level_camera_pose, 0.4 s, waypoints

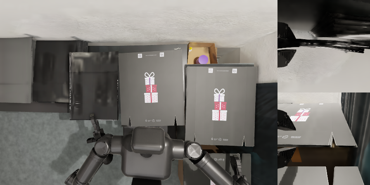R 599 1218 -498, 1 57 82, 1 82 -57, 40. L -442 1188 -200, -30 0 95, -1 -100 -1, 20. Camera 1311, -8 100 -2, 100 8 0
R650804125501557582501582443040 L390797200470500595499400499020

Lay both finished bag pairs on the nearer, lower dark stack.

R650805125501557582501582443040 L353797213469503595499400503000
